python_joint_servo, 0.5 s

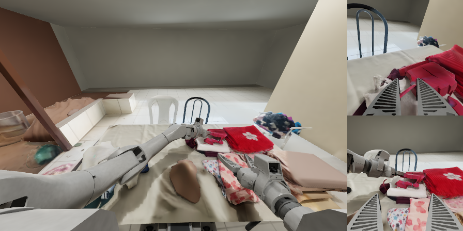R joints -144 5 8 -167 5 -24 7, 211 -259 214, 93 0 -37, -1 -100 -2, 119. L joints 30 2 52 -69 -52 34 13, 531 -242 104, 60 -61 -52, -58 -78 24, 41. Base. Camera -119 27 634, 87 1 -50, 0 -100 0
right.servo_j([-2.519, 0.088, 0.142, -2.912, 0.090, -0.427, 0.117])
right.gripper.move(0.119)
left.servo_j([0.516, 0.036, 0.902, -1.205, -0.910, 0.596, 0.220])
left.gripper.move(0.041)
base.move(0.000, 0.000, 0.000)

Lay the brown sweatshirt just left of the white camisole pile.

right.servo_j([-2.519, 0.075, 0.144, -2.912, 0.105, -0.427, 0.099])
left.servo_j([0.527, 0.099, 0.861, -1.518, -0.953, 0.824, 0.491])
left.gripper.move(0.049)
